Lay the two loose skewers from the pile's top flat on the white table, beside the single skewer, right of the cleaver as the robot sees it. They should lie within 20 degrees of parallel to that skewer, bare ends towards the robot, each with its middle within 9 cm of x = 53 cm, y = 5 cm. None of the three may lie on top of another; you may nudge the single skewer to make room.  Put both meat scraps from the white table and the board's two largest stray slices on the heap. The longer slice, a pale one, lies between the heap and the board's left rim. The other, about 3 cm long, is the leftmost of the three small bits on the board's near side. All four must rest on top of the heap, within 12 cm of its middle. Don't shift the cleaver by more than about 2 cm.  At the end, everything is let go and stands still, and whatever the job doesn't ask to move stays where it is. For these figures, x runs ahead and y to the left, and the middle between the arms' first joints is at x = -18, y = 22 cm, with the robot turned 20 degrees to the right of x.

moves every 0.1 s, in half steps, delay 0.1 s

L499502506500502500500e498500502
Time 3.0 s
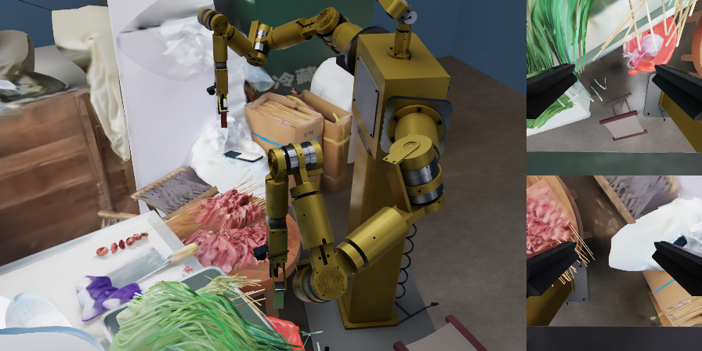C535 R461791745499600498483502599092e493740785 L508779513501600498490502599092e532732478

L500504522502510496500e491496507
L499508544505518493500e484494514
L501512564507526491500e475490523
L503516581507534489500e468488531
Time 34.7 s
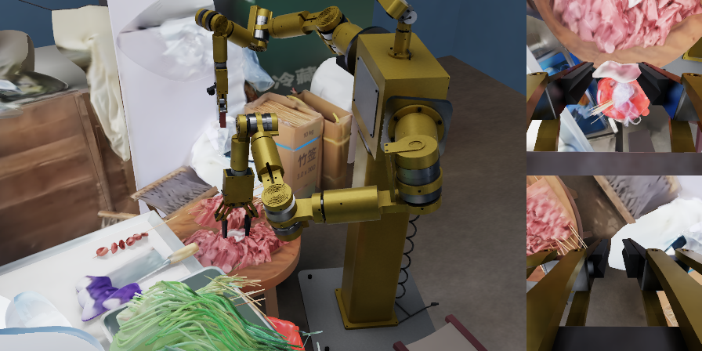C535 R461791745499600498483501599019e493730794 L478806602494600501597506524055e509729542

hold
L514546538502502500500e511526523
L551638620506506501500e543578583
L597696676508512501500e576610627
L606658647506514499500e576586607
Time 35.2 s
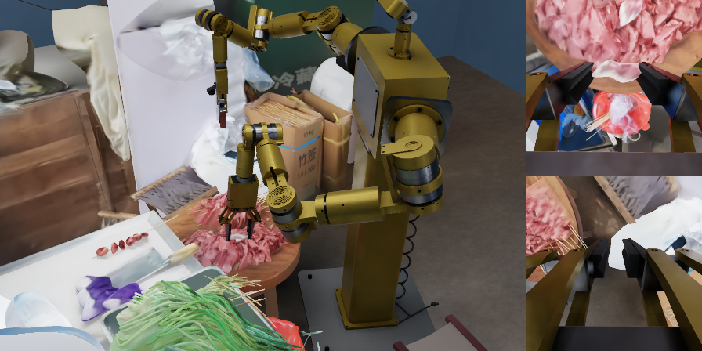C535 R461791745499600498483501599019e493730794 L485830623491599506598508521055e514737551

L567572568502510496500e541540551
L522516517
hold
hold
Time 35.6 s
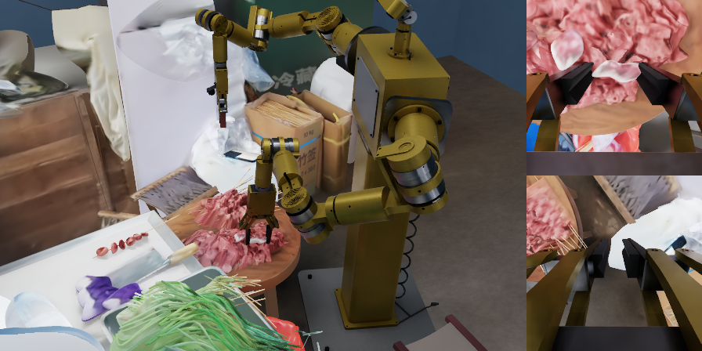C535 R461791745499600498483501599019e493730794 L494839633493599507598505517055e522745562

hold
L500498500500500500523
L500498500500500500523
L500486500500500500515
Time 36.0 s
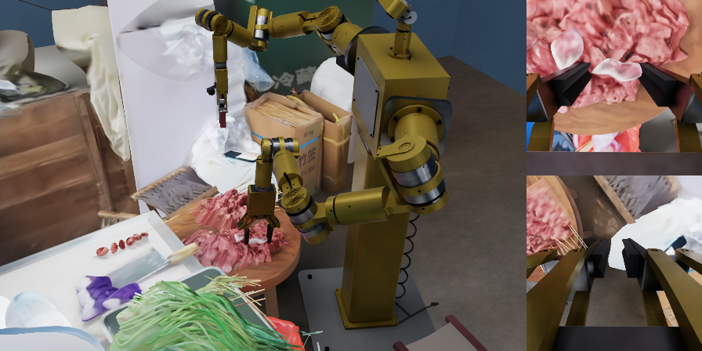C535 R461791745499600498483501599019e493730794 L494839633493600507598505517075e522745562

L500474500
L498470502
L498482502e487480494
L498492500e489484495
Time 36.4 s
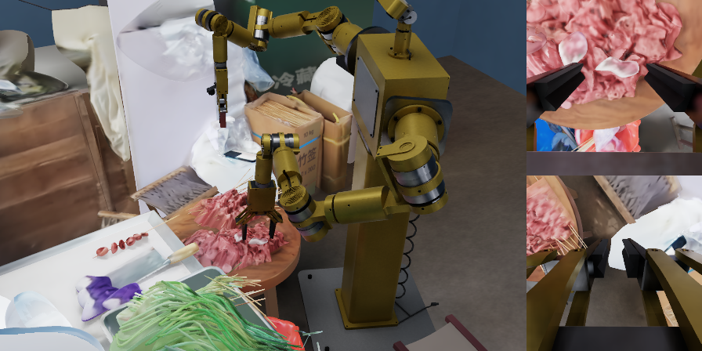C535 R461791745499600498483501599019e493730794 L495835633494600507598505517077e520743561

L494496495
hold
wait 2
L501494492e497500492
L507480471498502496500e487496472
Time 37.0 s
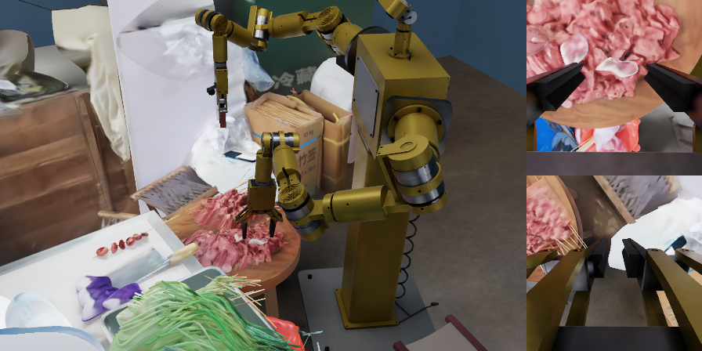C535 R461791745499600498483501599019e493730794 L495834632493600507598505516077e518741559

L515462441499504490500e476490445
L516442413499506488500e469486418
L515424389499510490500e469480400
L514410373499514492500e472474388
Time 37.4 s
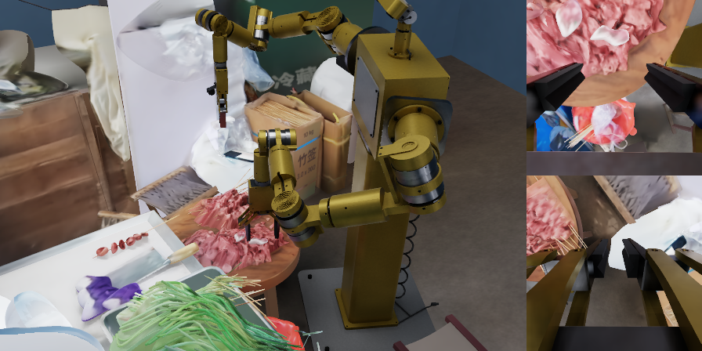C535 R461791745499600498483501599019e493730794 L500822616503600506599497511077e514738545

L512404360498516496500e479470383
L510406356496518502500e489468386
L508416356495518507500e498470393
L506428374495516509500e505474406
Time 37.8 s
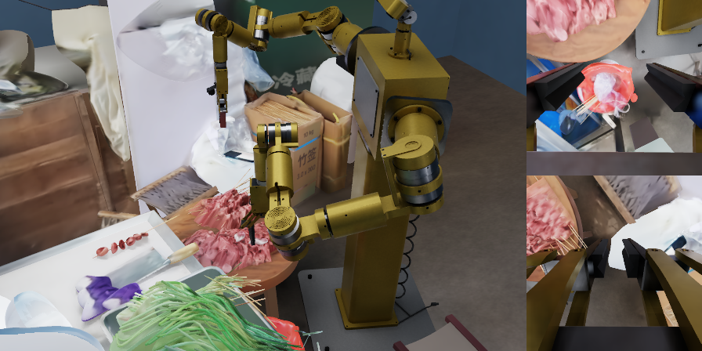C535 R461791745499600498483501599019e493730794 L504803586504600503600496497077e511733524

L503448400495510507500e506478430
L499470441497506506500e505486458
L499488474e502494482
L500498496
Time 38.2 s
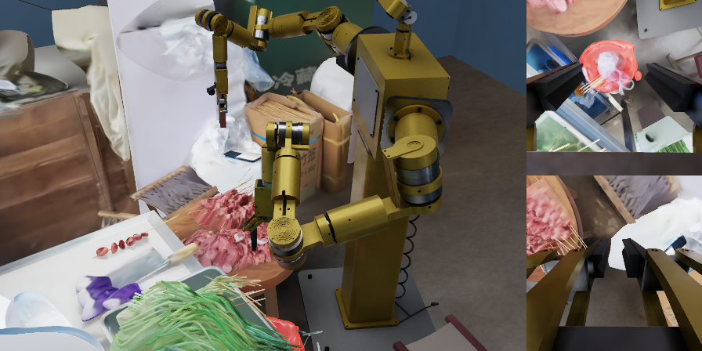C535 R461791745499600498483501599019e493730794 L504796572500600500600500491077e512730513

hold
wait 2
R503506490e500502496
R508520461498492498500e494510481
R519538424495482493500e488518460
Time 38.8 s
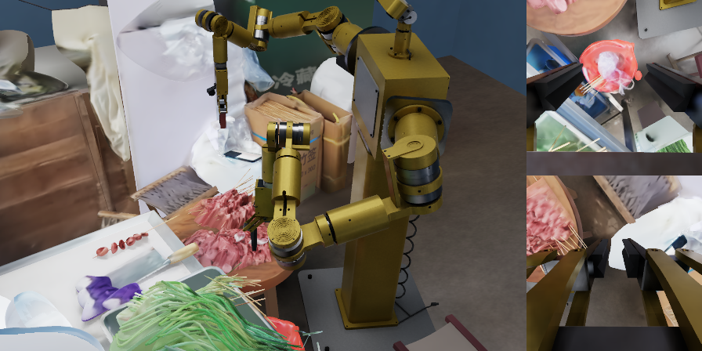C535 R461793742500600498482502598019e492731791 L504796572500600500600500491077e512730512

R535554389493476491500e483526438
R550564363495470489500e479528419
R566570346495464489500e479526401
R581570338495458493500e482522391
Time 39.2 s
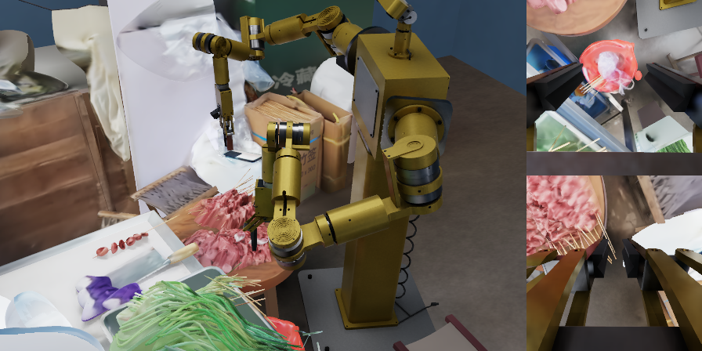C535 R471806715508600495462508592019e489735776 L504796572500600500600500491077e512730512

R594570342498454496500e487516384
R599566352500452500500e492508378
R598560366500452504500e500502379
R593556386501454506500e505496384
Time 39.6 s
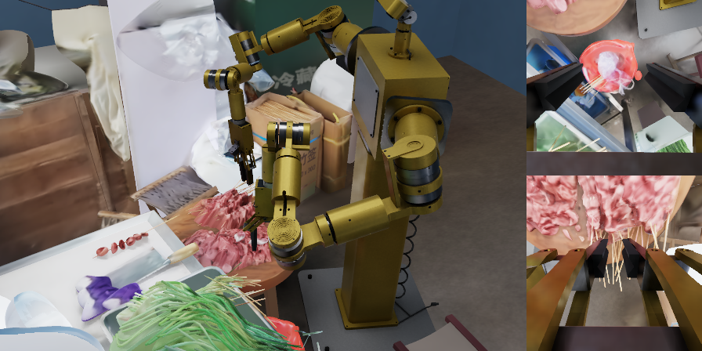C535 R490821684510599497434509574019e487738754 L504796572500600500600500491077e512730512

R583550403503458508500e510490392
R567540423503462512500e513486405
R551530439501466512500e513486425
R537522458501474508500e512488445
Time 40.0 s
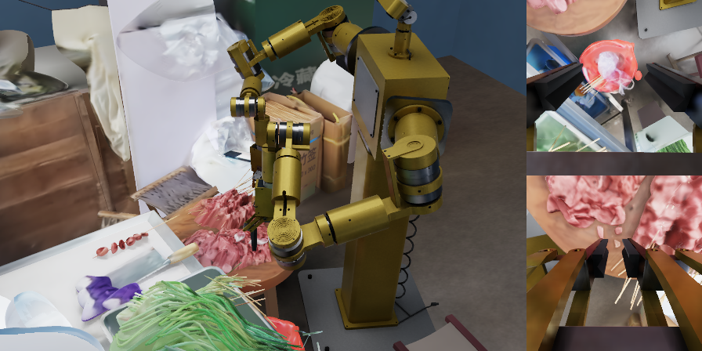C535 R504831668502600500415502553019e489736735 L504796572500600500600500491077e512730512

R521512476499486506500e508492467
R507504489e503496488
hold
hold
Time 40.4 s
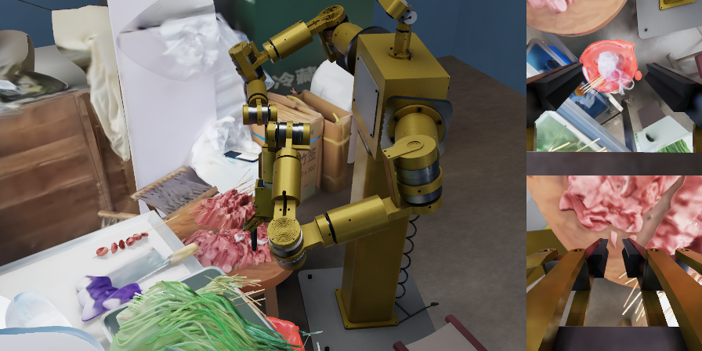C535 R506833665500600500412500548019e490736730 L504796572500600500600500491077e512730512

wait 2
R502526498500502500500e506514497
R504574498500508500500e518540498
R510582503502508498500e522544499
R511544507e512524497
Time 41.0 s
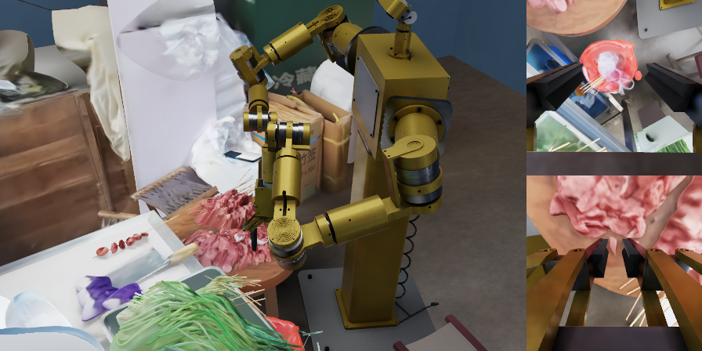C535 R506843664499600500414500551019e492739730 L504796572500600500600500491077e512730512

R506510503
hold
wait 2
R502506500e502504500
R502514500e504508500
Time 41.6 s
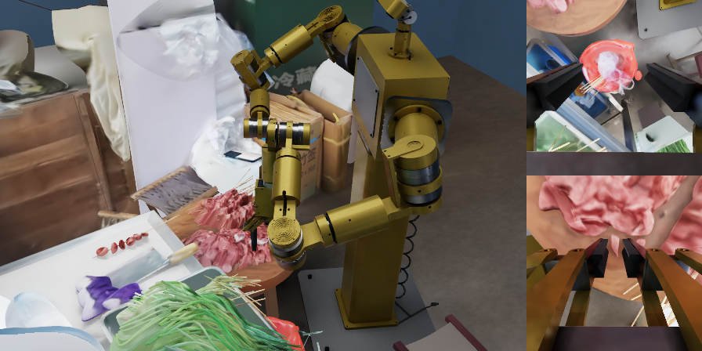C535 R507845664500600500414500552019e493741729 L504796572500600500600500491077e512730512

R502516502e504508500
R502510502e502504500
hold
hold
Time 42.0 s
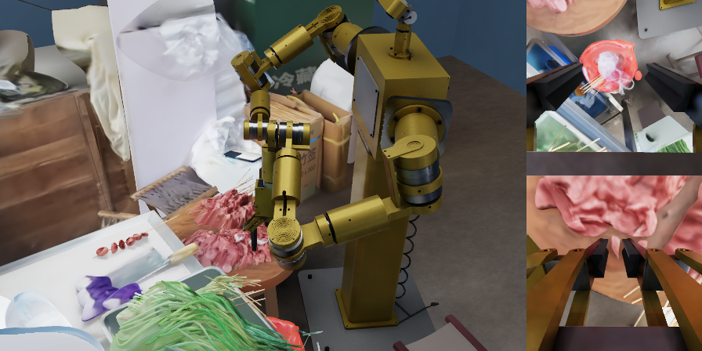C535 R507847664500600500414500551019e494742729 L504796572500600500600500491077e512730512

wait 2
R500502500500502500489
R500502502500502500489
R500502502500502500494
R500498502
R500496502
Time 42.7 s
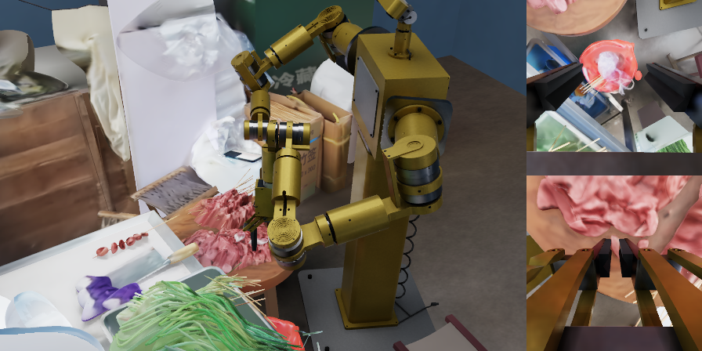C535 R507846664500600500414500552010e494742729 L504796572500600500600500491077e512730512

hold
R498488500
R500476500
R498480500
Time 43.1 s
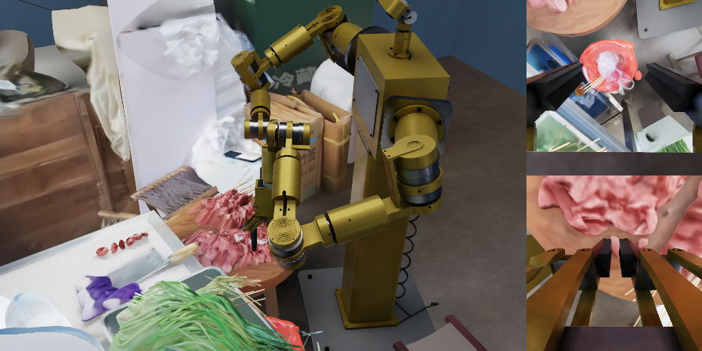C535 R508844664500600500414500551010e493741729 L504796572500600500600500491077e512730512

R498480500
R498476500
R496484498
R498494498
